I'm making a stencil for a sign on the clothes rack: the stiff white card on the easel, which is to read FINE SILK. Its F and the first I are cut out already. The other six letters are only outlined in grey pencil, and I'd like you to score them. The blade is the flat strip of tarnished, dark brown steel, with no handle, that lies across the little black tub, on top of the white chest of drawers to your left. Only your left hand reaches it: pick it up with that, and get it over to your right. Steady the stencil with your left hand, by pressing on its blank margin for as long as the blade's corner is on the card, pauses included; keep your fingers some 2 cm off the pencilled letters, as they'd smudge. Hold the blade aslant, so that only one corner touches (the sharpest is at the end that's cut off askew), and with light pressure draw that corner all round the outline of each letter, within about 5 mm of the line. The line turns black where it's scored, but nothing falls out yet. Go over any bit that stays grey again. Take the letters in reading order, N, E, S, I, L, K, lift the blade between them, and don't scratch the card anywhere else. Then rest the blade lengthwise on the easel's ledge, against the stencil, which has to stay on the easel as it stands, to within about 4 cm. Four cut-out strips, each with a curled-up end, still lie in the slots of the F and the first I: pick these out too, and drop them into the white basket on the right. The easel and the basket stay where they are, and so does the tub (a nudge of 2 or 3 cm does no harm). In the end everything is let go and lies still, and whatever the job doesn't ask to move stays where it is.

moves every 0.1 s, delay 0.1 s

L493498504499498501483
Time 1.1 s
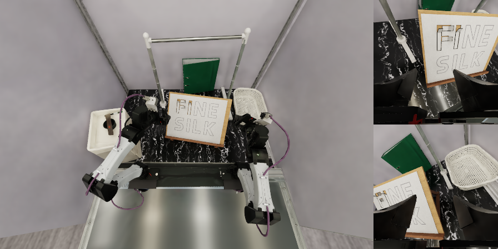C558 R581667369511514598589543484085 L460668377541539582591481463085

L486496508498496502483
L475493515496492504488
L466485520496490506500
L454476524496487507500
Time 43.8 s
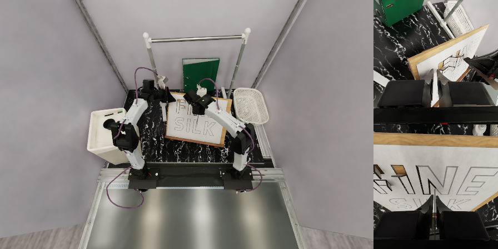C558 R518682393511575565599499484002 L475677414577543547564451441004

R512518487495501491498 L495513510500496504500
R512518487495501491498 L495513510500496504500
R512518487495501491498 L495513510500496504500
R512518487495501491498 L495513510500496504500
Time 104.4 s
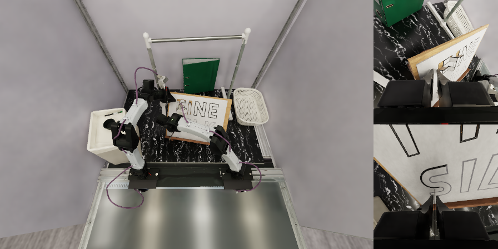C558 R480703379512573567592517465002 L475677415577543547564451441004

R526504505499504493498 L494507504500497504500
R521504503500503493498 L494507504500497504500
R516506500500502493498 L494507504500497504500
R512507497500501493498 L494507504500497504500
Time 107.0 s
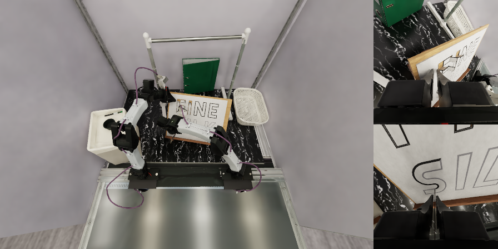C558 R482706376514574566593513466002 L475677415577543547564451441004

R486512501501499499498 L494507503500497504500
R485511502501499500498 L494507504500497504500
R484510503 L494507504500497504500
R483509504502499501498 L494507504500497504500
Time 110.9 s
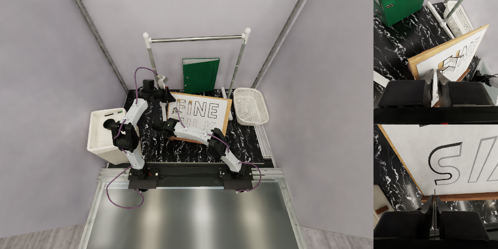C558 R473704372506573568595517473002 L475677415577543547564451441004

R502497501 L494507504500497504500
R502497501 L494507504500497504500
R502497501 L494507504500497504500
R502497501 L494507504500497504500
L494507504500497504500
L494507504500497504500
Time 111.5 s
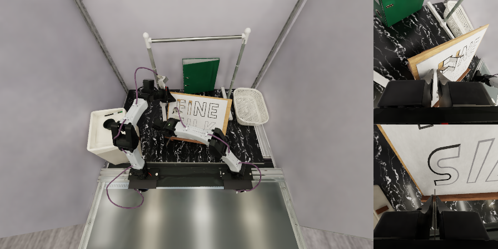C558 R474704372506573568595517473002 L475677415577543547564451441004

L494507504500497504500
L494507504500497504500
L494507504500497504500
R502499501500501500498 L494507504500497504500
R505496503501502500498 L494507503500497504500
R508494504501503500498 L494507504500497504500
R510491505501504501498 L494507504500497504500
R512489505501504501498 L494507503500497504500
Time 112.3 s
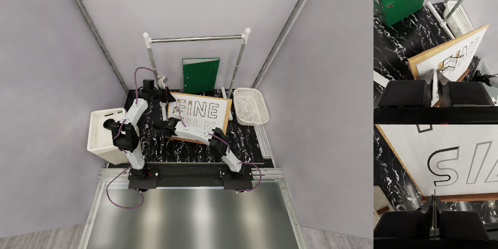C558 R474703373506573568595518473002 L475677415577543547564451441004

R513489504502504500498 L494507504500497504500
R513490504501504500498 L494507504500497504500
R513491504501504499498 L494507504500497504500
R514492504502505499498 L494507504500497504500
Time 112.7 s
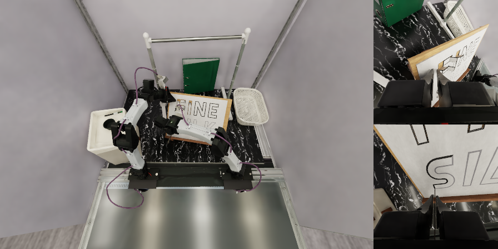C558 R477700374506572569594520471002 L475677415577543547564451441004

R515492505502505499498 L494507504500497504500
R515491505502505500498 L494507503500497504500
R515490506502506500498 L494507504500497504500
R515491507502506500498 L494507504500497504500
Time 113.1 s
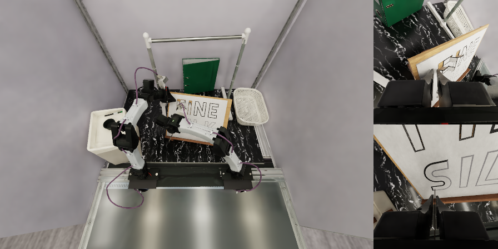C558 R479698375507572569593520469002 L475677415577543547564451441004

R515492507503506499498 L494507503500497504500
R514492506503506499498 L494507503500497504500
R515491506503505499498 L494507503500497504500
R515491506502505499498 L494507504500497504500
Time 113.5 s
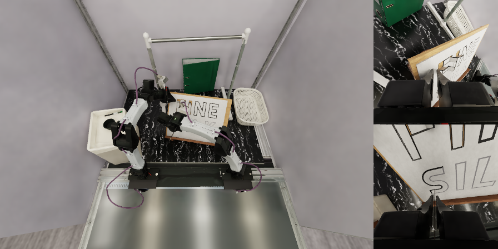C558 R482696377509571569591522466002 L475677415577543547564451441004

R515492506502505499498 L494507503500497504500
R513491507503506500498 L494507503500497504500
R512490507503506500498 L494507503500497504500
R511489507503505500498 L494507503500497504500
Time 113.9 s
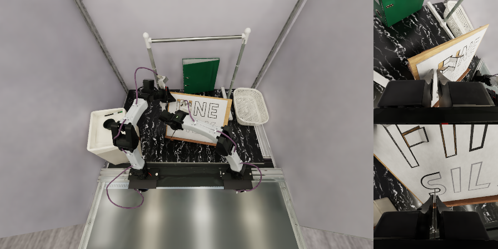C558 R485693379511571570590523463002 L475677415577543547564451441004

R511488508503505501498 L494507503500497504500
R511485509504505501498 L494507503500497504500
R510483509504506502498 L494507503500497504500
R509483508504506502498 L494507503500497504500
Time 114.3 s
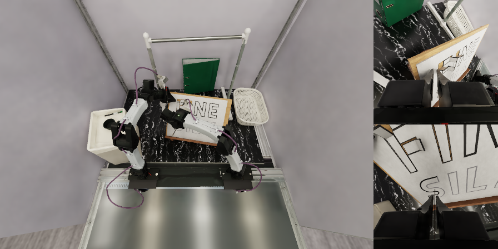C558 R487692381512570570589524461002 L475677415577543547564451441004

R508483509504505502498 L494507503500497504500
R508483509504505503498 L494507503500497504500
R509482509504505503498 L494507503500497504500
R508482508505505503498 L494507503500497504500
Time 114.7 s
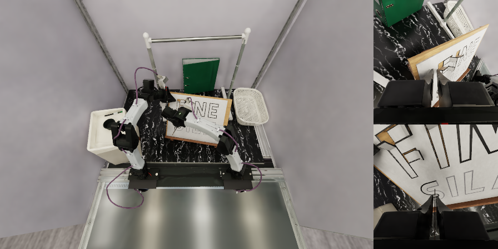C558 R489690383514570571587525458002 L475677415577543547564451441004

R504488505503503502498 L494507503500497504500
R501495503502501501498 L494507503500497504500
R499501501500500500498 L494507503500497504500
R498505500499499500498 L494507503500497504500
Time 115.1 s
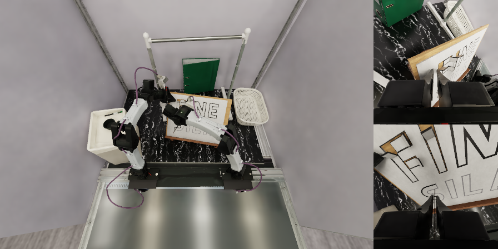C558 R491688384514569571586527457002 L475677415577543547564451441004

R499506501 L494507504500497504500
R501506502 L494507504500496504500
R501504502498499501498 L494507503500497504500
R500501502498498502498 L494507503500497504500
R500500501498498502498 L494507503500497504500
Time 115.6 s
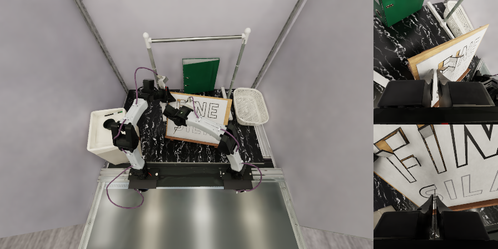C558 R491690384515569571587526457002 L475677415577543547564451441004

R499501500498497501498 L494507503500497504500
R497501499498497501498 L494507503500497504500
R497502499498498501498 L494507503500497504500
R496502498 L494507503500497504500
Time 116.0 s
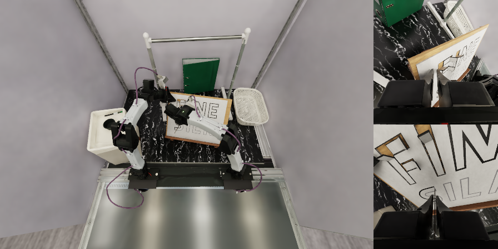C558 R492689385514569571587526458002 L475677415577543547564451441004

R496502498 L494507503500497504500
R496503502499500501498 L494507503500497504500
R496504507500502500498 L494507503500497504500
R496504510 L494507504500497504500
